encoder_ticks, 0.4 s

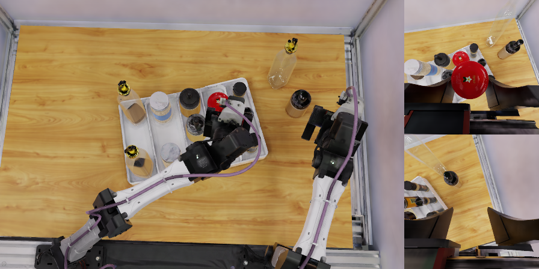R joints -19 81 76 -41 -1 0, 356 -427 223, 66 -22 -72, -32 -95 -1, 90. L joints -59 134 136 -43 -41 -31, 383 -152 212, 85 -16 -50, -18 -98 1, 67. Camera 17 -92 1465, 25 1 -97, 3 -100 0
1835,2969,2917,1583,2035,2053,90,1371,3575,3593,1557,1580,1699,67

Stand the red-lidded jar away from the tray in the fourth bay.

1872,2966,2836,1745,2030,2059,90,1369,3571,3469,1670,1579,1697,54
